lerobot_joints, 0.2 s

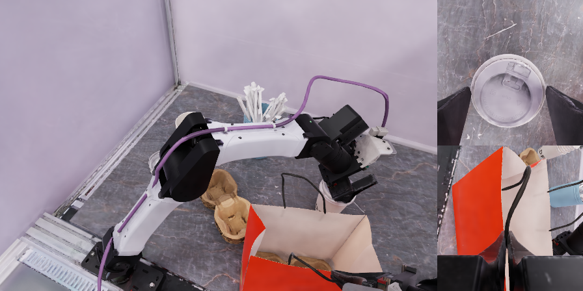R joints 72 40 64 -55 -5 -44, 70 -105 309, 18 85 -50, 80 17 57, 3. L joints -45 128 113 -33 11 12, 384 -121 135, 33 -61 -72, -88 -47 0, 85. Camera -119 -2 733, 61 27 -74, 41 -91 0
{"right_j1.pos": 72.3, "right_j2.pos": 39.7, "right_j3.pos": 64.2, "right_j4.pos": -55.0, "right_j5.pos": -4.8, "right_j6.pos": -43.8, "right_grip.pos": 3, "left_j1.pos": -45.2, "left_j2.pos": 128.0, "left_j3.pos": 113.4, "left_j4.pos": -32.7, "left_j5.pos": 11.1, "left_j6.pos": 12.2, "left_grip.pos": 99}

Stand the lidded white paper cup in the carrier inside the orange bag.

{"right_j1.pos": 71.9, "right_j2.pos": 40.5, "right_j3.pos": 64.2, "right_j4.pos": -56.1, "right_j5.pos": -4.4, "right_j6.pos": -44.3, "right_grip.pos": 0, "left_j1.pos": -45.3, "left_j2.pos": 128.0, "left_j3.pos": 113.1, "left_j4.pos": -32.8, "left_j5.pos": 10.8, "left_j6.pos": 12.3, "left_grip.pos": 86}
